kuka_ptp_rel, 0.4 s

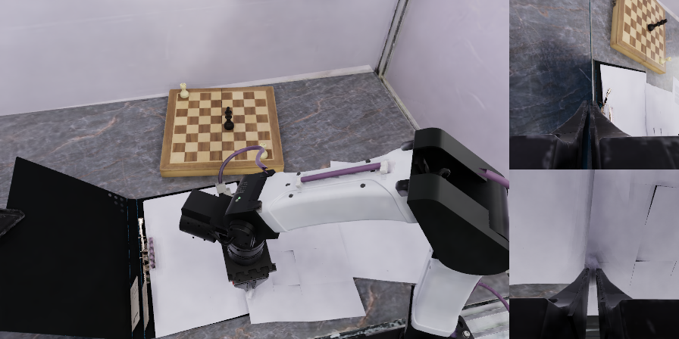R joints 58 100 64 -49 12 57, 166 -46 45, 22 -2 -98, 1 -100 2, 9. L joints 27 59 35 -9 43 -21, 301 316 180, 85 -33 -40, 0 -76 65, 2. Camera -116 14 717, 62 -15 -77, -22 -98 1

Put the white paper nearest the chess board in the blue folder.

R: PTP_REL {A1 4.31, A2 18.91, A3 23.95, A4 -6.38, A5 0.47, A6 4.33}
R: GRIP(0.0)
L: GRIP(0.0)
